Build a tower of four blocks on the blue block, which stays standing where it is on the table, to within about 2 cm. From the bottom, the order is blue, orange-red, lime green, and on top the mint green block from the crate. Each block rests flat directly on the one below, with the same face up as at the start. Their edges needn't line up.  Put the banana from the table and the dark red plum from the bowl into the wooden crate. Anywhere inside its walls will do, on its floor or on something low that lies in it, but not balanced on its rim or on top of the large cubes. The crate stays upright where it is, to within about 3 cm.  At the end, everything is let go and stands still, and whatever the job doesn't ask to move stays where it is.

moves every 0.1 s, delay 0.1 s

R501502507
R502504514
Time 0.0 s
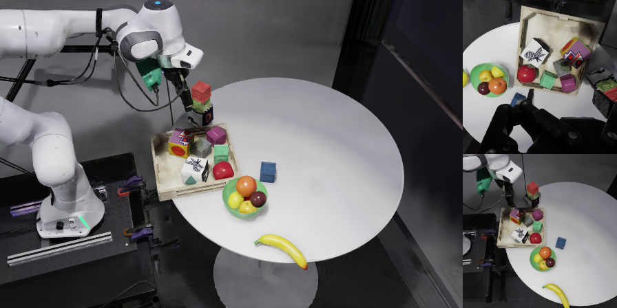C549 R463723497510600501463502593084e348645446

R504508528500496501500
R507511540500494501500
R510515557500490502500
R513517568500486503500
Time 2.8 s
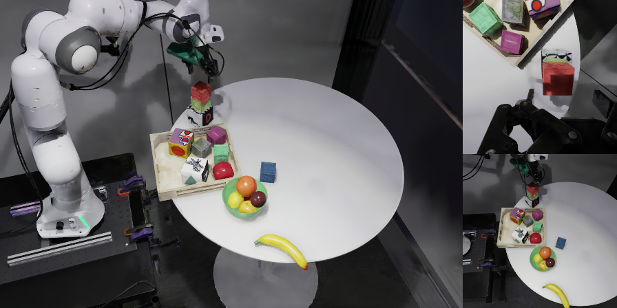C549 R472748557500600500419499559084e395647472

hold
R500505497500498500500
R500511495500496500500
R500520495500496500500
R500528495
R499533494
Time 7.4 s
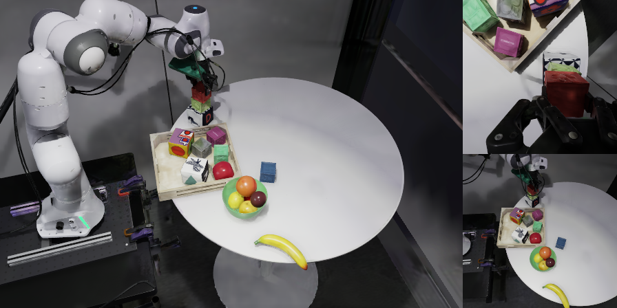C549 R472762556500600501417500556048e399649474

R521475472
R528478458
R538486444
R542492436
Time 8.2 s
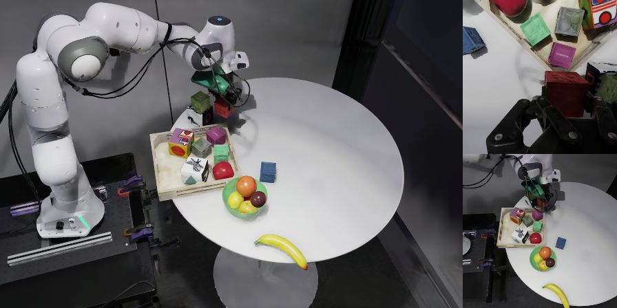C549 R496759530502600498418503557048e402648468

R544516443502498503490
R548517446503498502490
R551518447503498502490
R553519448503499502490
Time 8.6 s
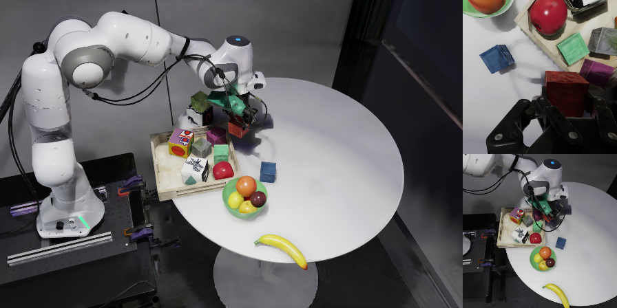C549 R509764510501600497418503557048e408651465

R551520452504499502490
R549520457504498502490
R543519464504498501490
R538518470504498501490
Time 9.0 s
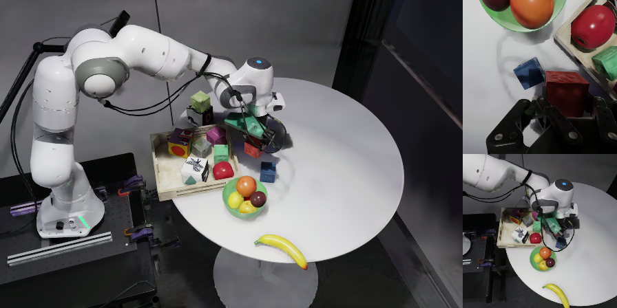C549 R523771492501600496418503557048e417656463

R530517480504498501490
R524517486504498501490
R516516495505499501490
R510515500505499501490
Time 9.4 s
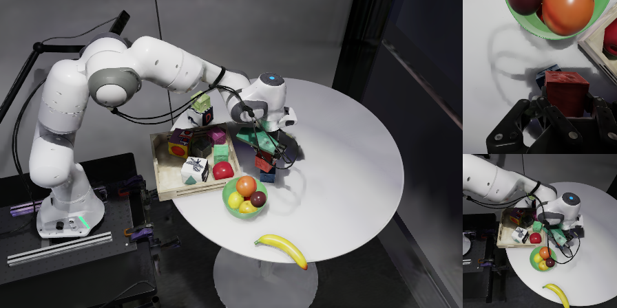C549 R531778484500600496418502557048e425661462

R506511503505499501490
R505507504504499501490
R504501504504499500490
R504499504504499500490
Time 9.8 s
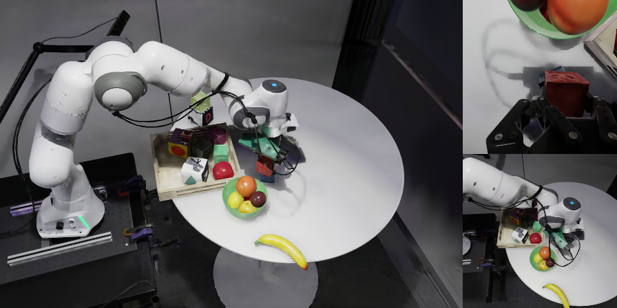C549 R532782483500600496418502557048e427663462

R504498504504499500490
R504498504504499500490
R504498504504499500490
R504498504504499500490
R504499504504499500490
R503499503503499501490
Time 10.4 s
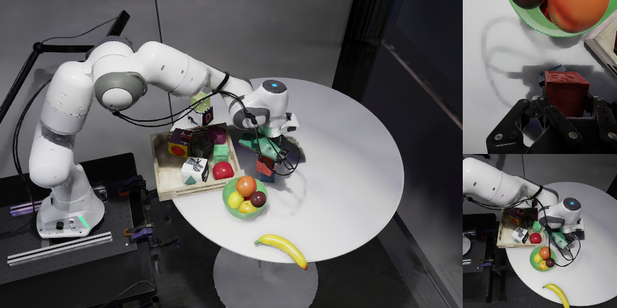C549 R532782484500600498418501557048e427663462

R502500502
hold
hold
R498500501
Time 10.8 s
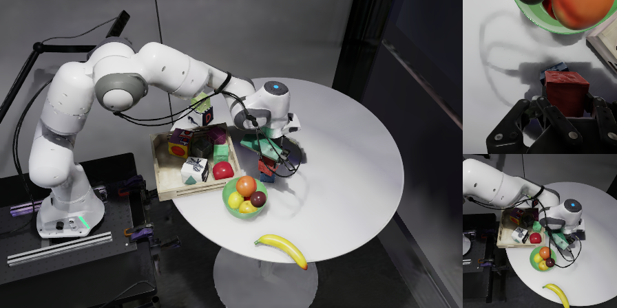C549 R533782484500600500417500556048e428664461

R497500501
R497500501
R497499500
R497499500
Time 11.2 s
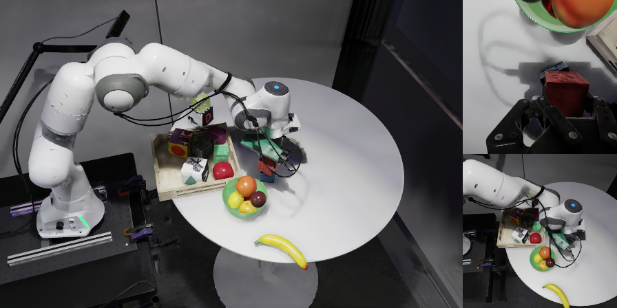C549 R533782484500600500417500556048e428664461

R498499499
R498499499
R499499499
hold
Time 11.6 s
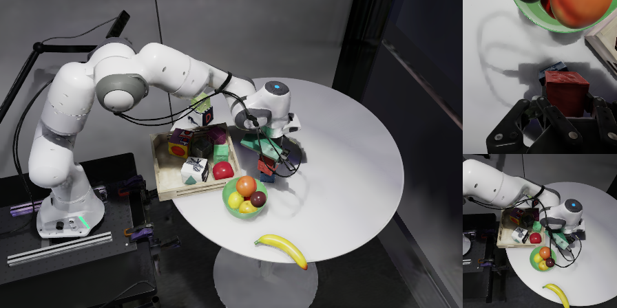C549 R533782484499600500417499556048e428664461

R499499499500500500536
R499499499500500500536
R499499499500500500536
R500499499500500499530
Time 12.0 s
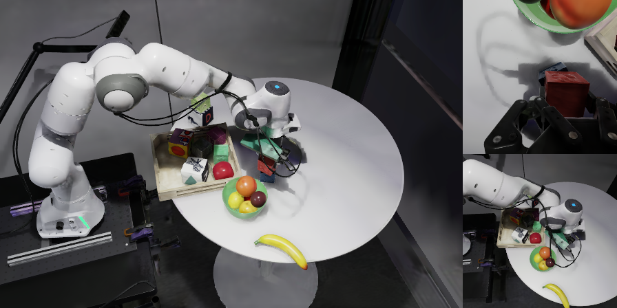C549 R533782484499600500417499556060e428664461

R500499499500500499518
R500499500500500499507
hold
hold
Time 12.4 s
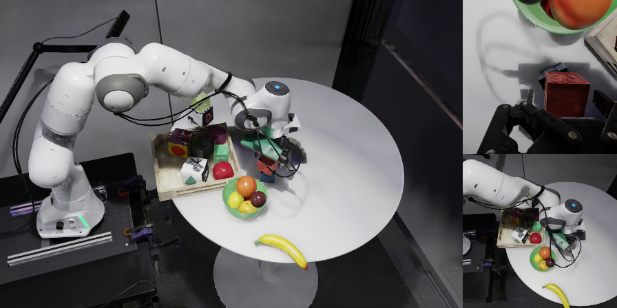C549 R533782484499600500417499556084e428664461

hold
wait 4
R499495500
R498490499
R498481500
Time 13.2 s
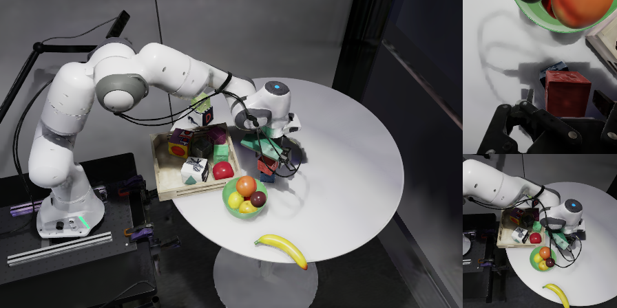C549 R533782484500600500417500556084e428664461

R497474500
R487469509
R478468517
R465470531499502503500
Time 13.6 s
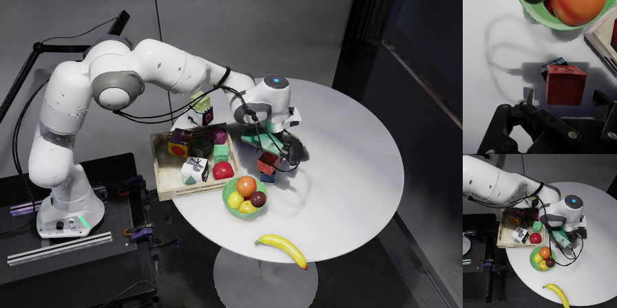C549 R534775486502600501417501556084e425661461

R455474541499504503500
R445478550499506503500
R439480555499507502500
R435482556498508502500
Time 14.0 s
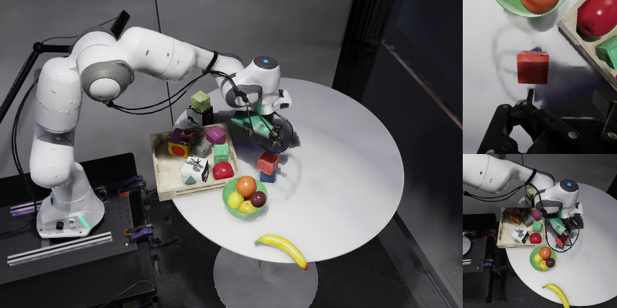C549 R524767499501600502418500557084e418656463

R434483556498509502500
R436485555498509501500
R437487554498509501500
R439489553498509501500
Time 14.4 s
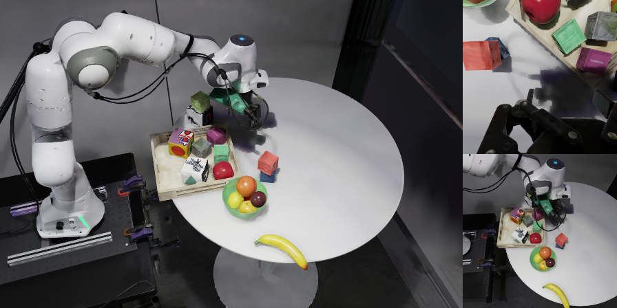C549 R507763519501600502422499562084e408651467

R440490553498509501500
R441491553498508501500
R442493553498508501500
R447495548497507501500
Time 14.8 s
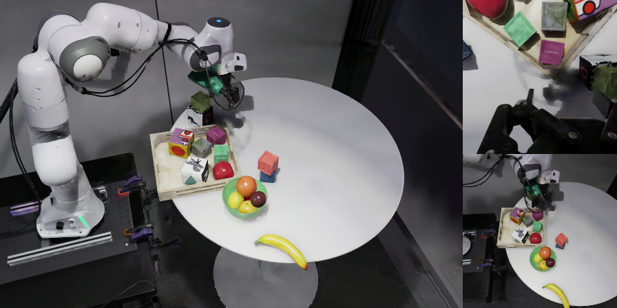C549 R489760539500600503426498567084e401649470

R452497543497507501500
R462500532497505500500
R470503525497505500500
R481505513496504499500
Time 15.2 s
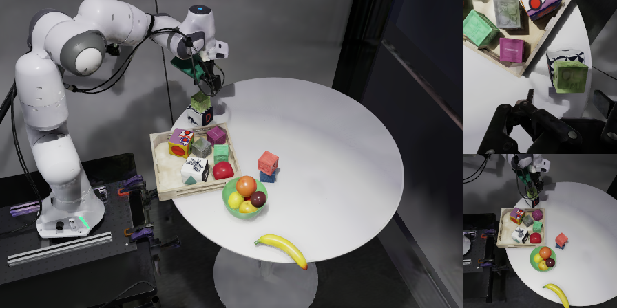C549 R475759554499600503429497571084e398648473

R489508506496503499500
R496507500496502499500
R501506498497502499500
R503505497497502499500
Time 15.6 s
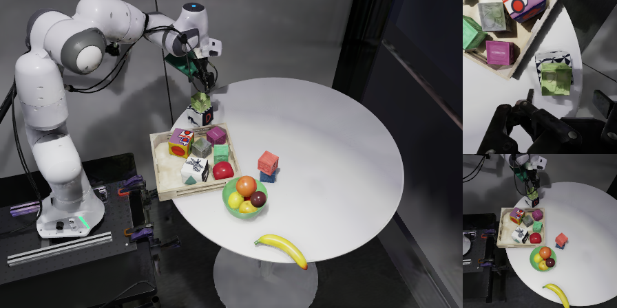C549 R470760558498600503430497572084e397648473

R503504498497502499500
R503504498497502499500
R503504498497502499500
R503504498497501499500
R502504499
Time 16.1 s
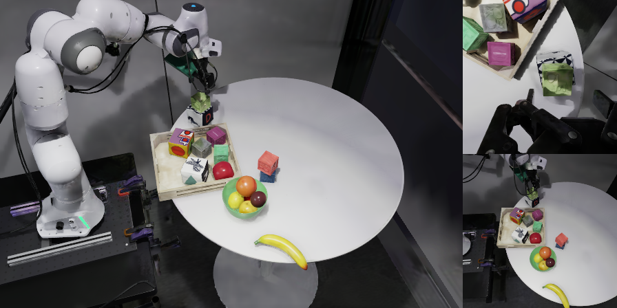C549 R470761557499600501431498572084e397648474

R501503500
hold
R502499501
R502498501
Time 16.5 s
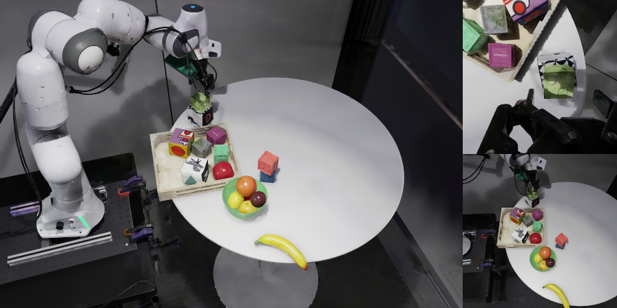C549 R470762557500600500431500573084e398648474

R503498501
R502498501
R502499501
hold
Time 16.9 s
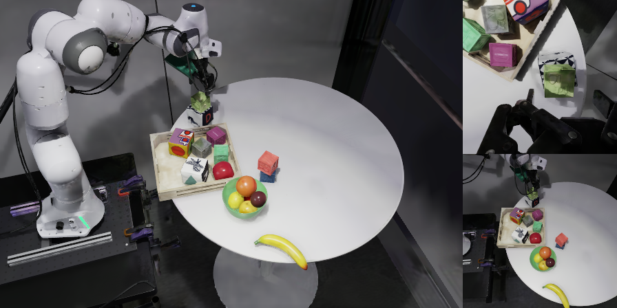C549 R470761557500600500431500573084e398649474

hold
hold
hold
hold
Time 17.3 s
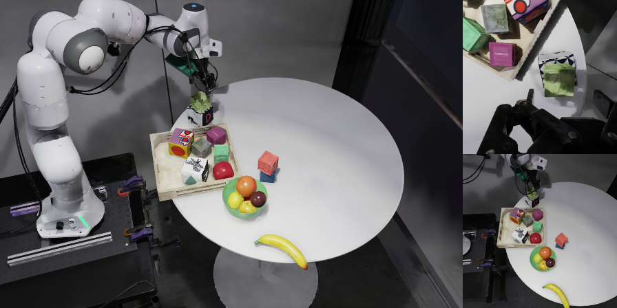C549 R471762557499600500431500573084e398649474

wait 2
R500505500501497500500
R500511500500494500500
R500521501501494500500
R500529501501496500500
R501534502502497499500
R501536501
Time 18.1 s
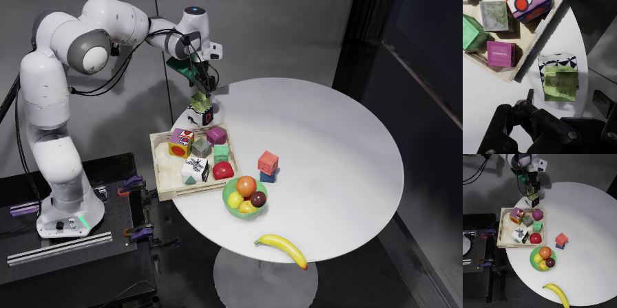C549 R471766557499600499429500570084e400650476

R500530500
R499524499
R499514499
R498507499
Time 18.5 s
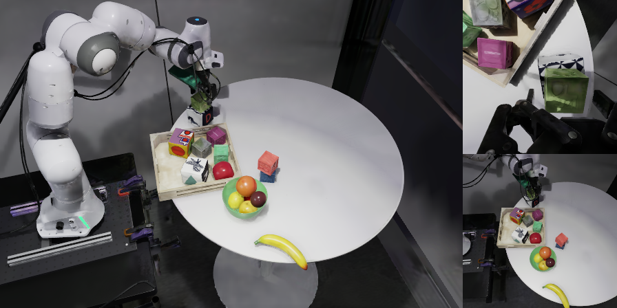C549 R471775558498600499428500569084e404652478

R498502498
R498501498
R498501498
R498501498
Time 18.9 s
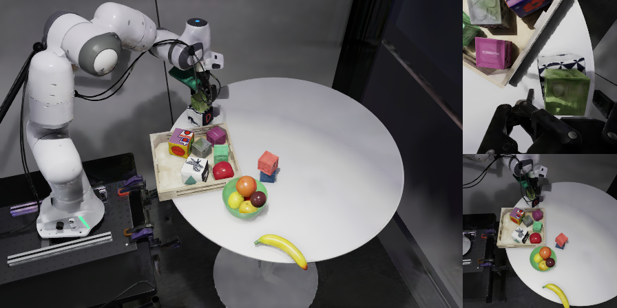C549 R471776558498600499428499569084e405653479

R498500497
R498499496
R498497496
R499495496
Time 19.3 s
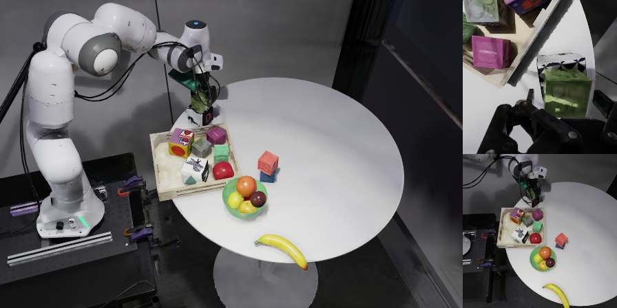C549 R471777558499600500428499569084e405653478

R499495497
R499496498
R499498499
hold
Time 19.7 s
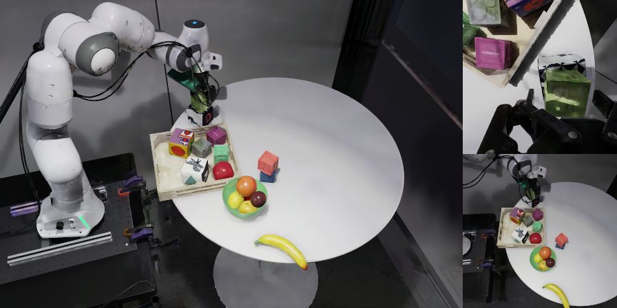C549 R471776557500600501428500569084e404652478

hold
hold
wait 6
R501501501500500501460
R501501501500500501460
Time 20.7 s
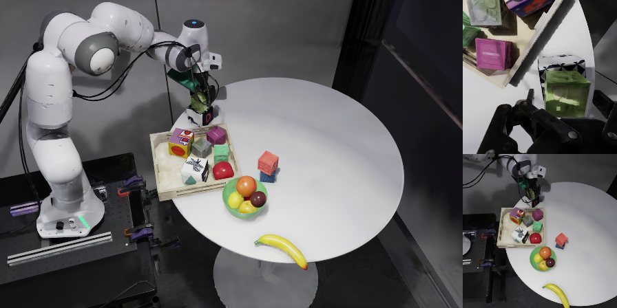C549 R471776557500600500428500569084e403652478

R500501501500500501460
R501501501500500501460
R501501501500500501460
R500501501500500501460
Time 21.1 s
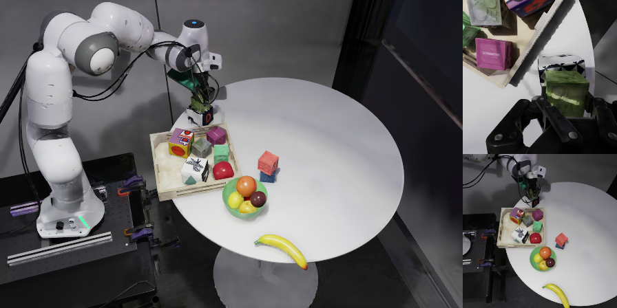C549 R471776557500600500428500569049e403652478

R500501501500501501460
R500501501500501501460
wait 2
R500501502
R500501502
R500494502
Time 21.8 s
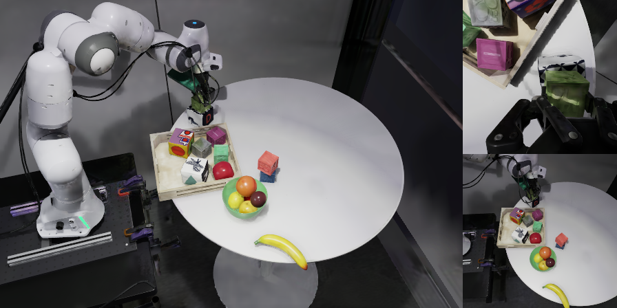C549 R471776557500600500428500569049e403652478

R499488502
R504478497
R508470491
R519467477
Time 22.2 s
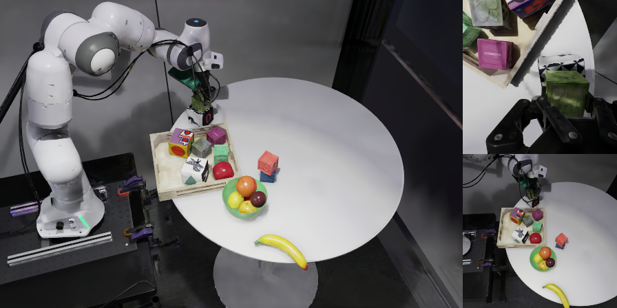C549 R472774557499600500428499570049e404652477

R527466463
R537469449
R543472440
R547476436
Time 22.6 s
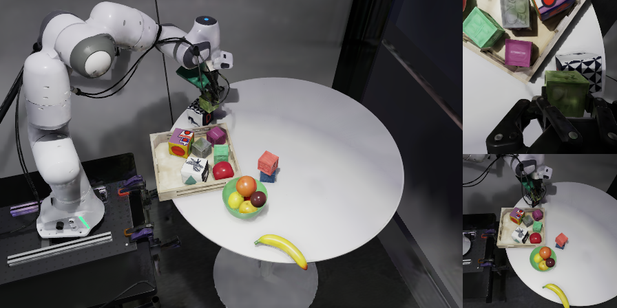C549 R481768547498600500428499570049e404651474

R547479436
R547481437
R546483438
R547485440
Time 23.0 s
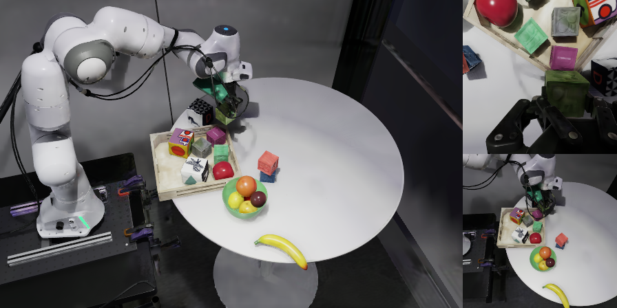C549 R497764527499600500428499570049e405650468

R548488441
R550492443
R553496444
R552500447
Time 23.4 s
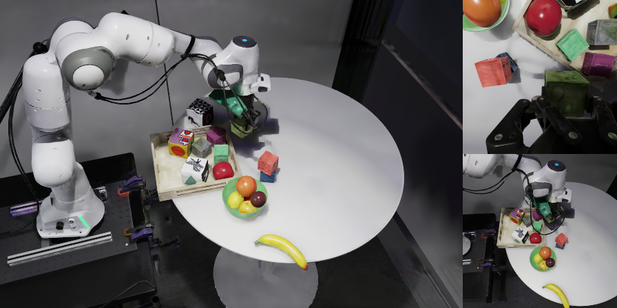C549 R511761507499600500428500570049e409651464

R550502451
R544504458
R540504464
R532507474
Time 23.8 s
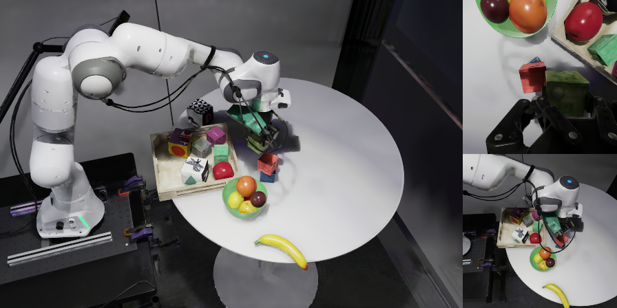C549 R525762491499600500429499570049e416655462

R525510481
R516512491
R510513497
R507510501
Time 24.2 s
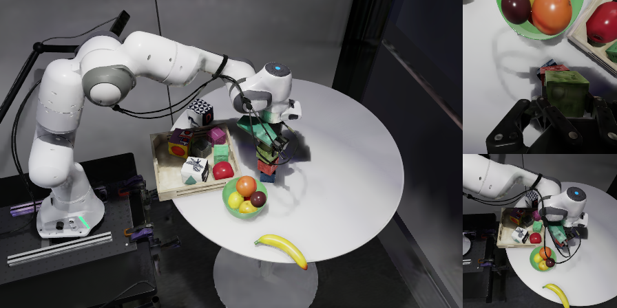C549 R531766484498600500429498570049e422658460

R506507502
R507502502500499497490
R507499502500499497490
R507498502500499497490
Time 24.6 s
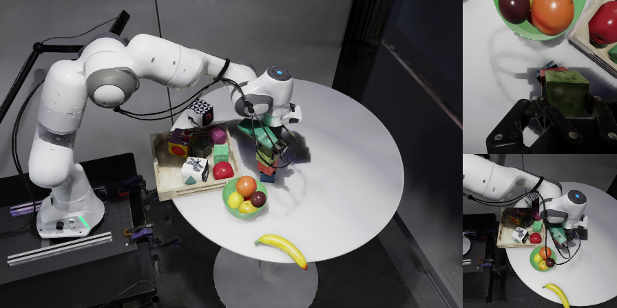C549 R531769484497600500429498570049e424660461

R507498502500499497490
R507498502500499497490
R507498502500499497490
R506498502500499497490
R504499501
R502499500
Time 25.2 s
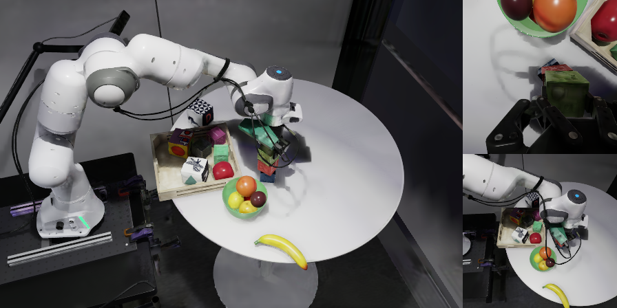C549 R532769485499600500428499569049e424660461

hold
hold
hold
hold
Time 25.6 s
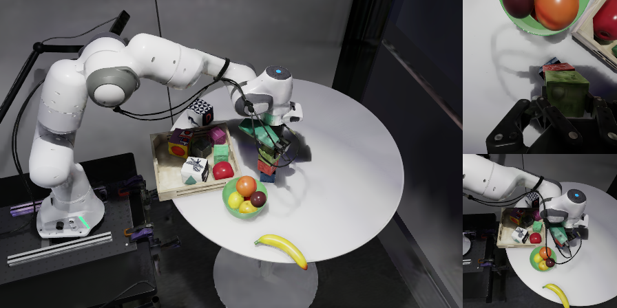C549 R533769485499600500428500569049e424660461

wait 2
R499500500500500500536
R499500500500500500536
R499500500500500500536
R499500500500500500530
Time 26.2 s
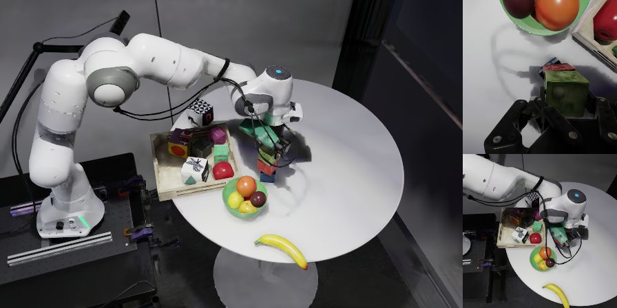C549 R533769484499600500428500569061e424660461

R499500500500500500518
R499500500500500500506
hold
hold
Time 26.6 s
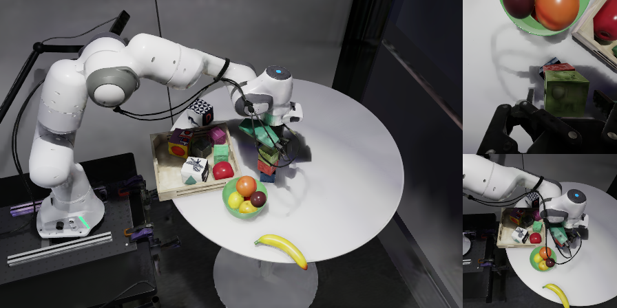C549 R533769484499600500428500569084e424660461

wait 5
R499495500500500500492
R499490500500500500492
R498481500500500500492
R498471500
R486466506500504500500
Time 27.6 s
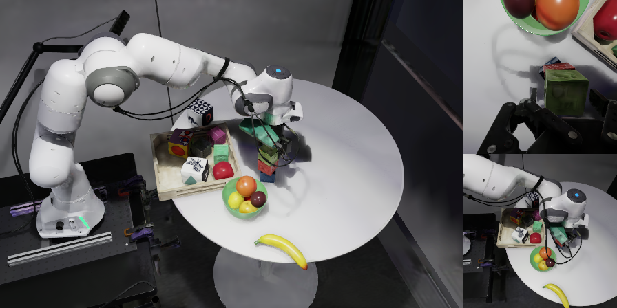C549 R533768485500600500428500569076e423659461

R474464511500508501500
R454473520500517502500
R438483526500524502500
R423498530500532503500
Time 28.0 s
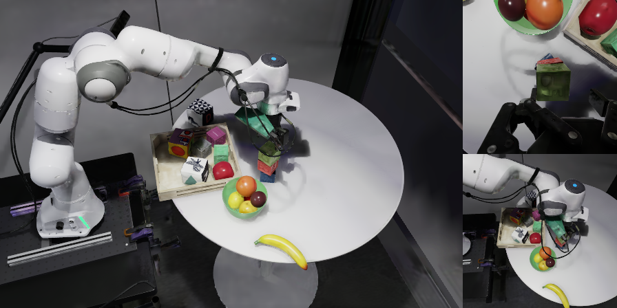C549 R529759489501600501434501575076e417655461

R416508531500538502500
R416521530500541500500
R419531528500542500500
R431540522500537499500
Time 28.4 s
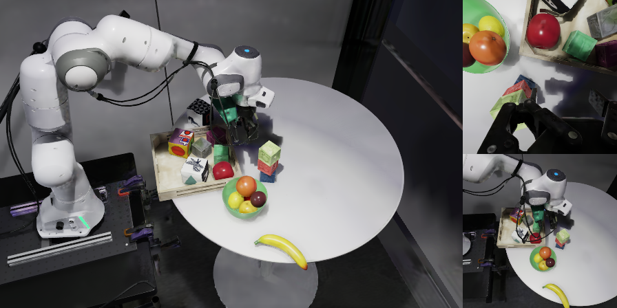C549 R508763500499600500465500594076e406649463

R444544516500532499500
R464542508500523499500
R478538503500516500500
R490528500500510500500
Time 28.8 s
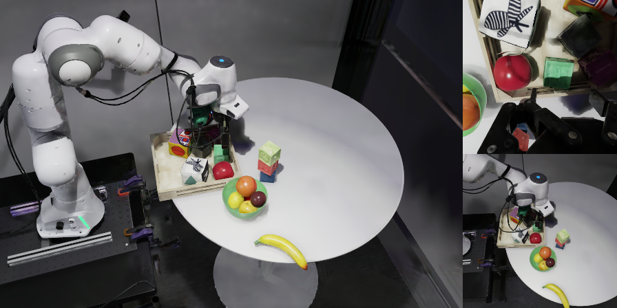C549 R492777505499600501494499600076e401647464

R498523501500506500500
R501515502500504500500
R502509502
R502505502
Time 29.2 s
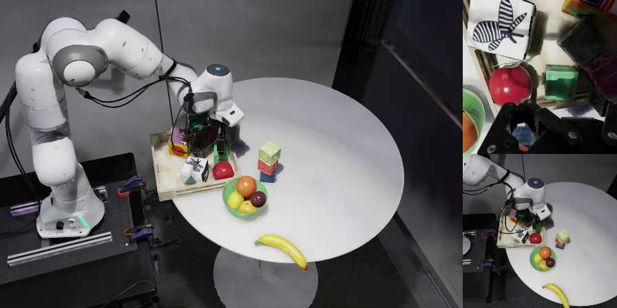C549 R490783505499600501499499600076e403648465

R502502502
R502502502
R501502502
R501502502
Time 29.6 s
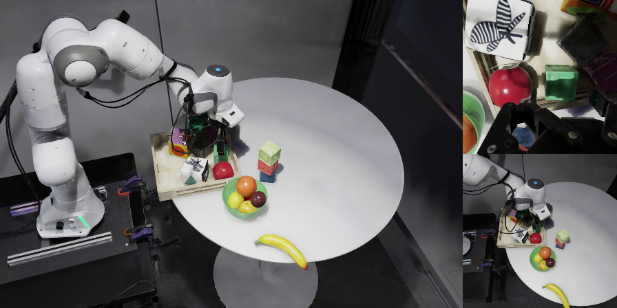C549 R490783505500600501500499600076e403648465

R501502502
R502501501
R502500500
R502499499
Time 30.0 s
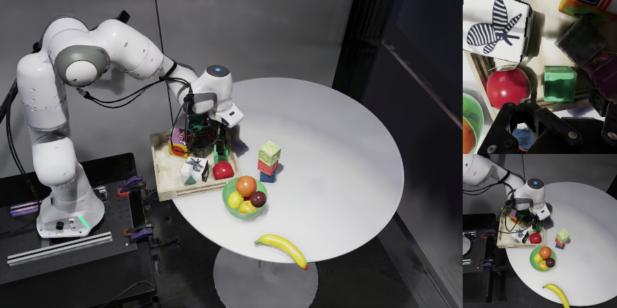C549 R490784506499600501501499600076e404648465

R503499499
R502499500
hold
hold
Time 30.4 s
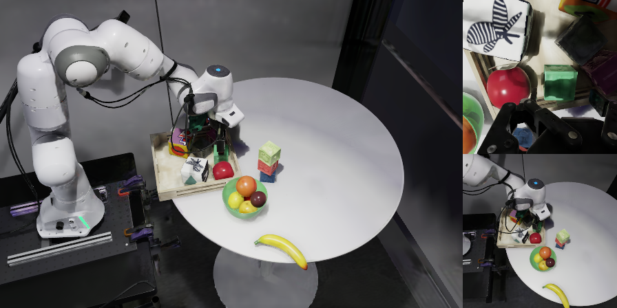C549 R490783506500600501501499600076e404649465

hold
hold
hold
R502504500
R503509501499499500500
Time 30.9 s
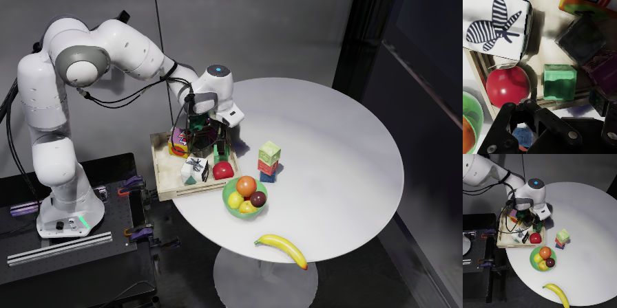C549 R491784506500600501501499600076e404649465

R503516501
R503521501
R503524502
R502525502
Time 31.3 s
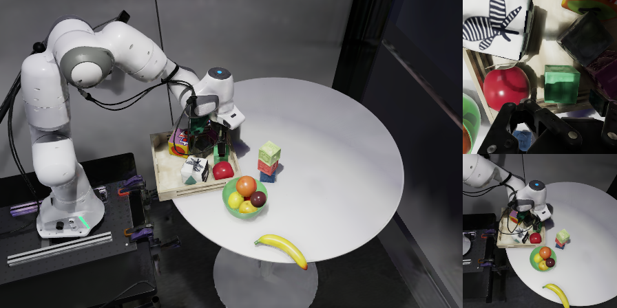C549 R491787505499600500500500600076e407650466

R502521502
R502516501
R502509501
R502504501
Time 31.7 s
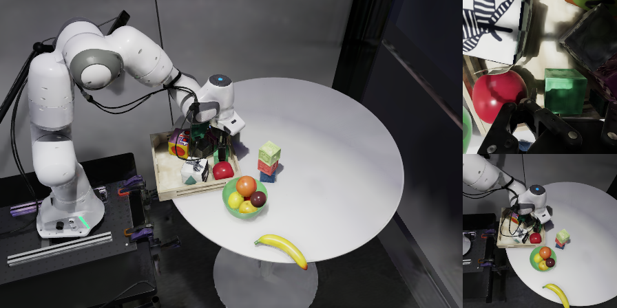C549 R491794506499600500500500600076e411652468

R502500501
R502499501
hold
hold
